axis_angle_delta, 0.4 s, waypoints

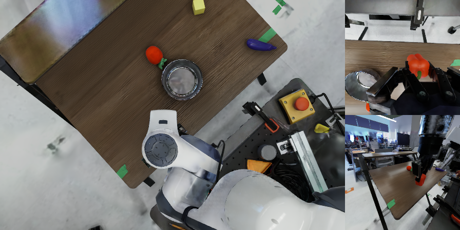R 447 147 89, 1 -1 -100, -7 100 -1, 43. Camera 457 107 1414, 3 -2 -100, -65 -76 0

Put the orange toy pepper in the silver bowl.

position: 9.0 -13.0 4.2; rotation: 0.65 0.44 0.62 1.4; gripper: 0.3
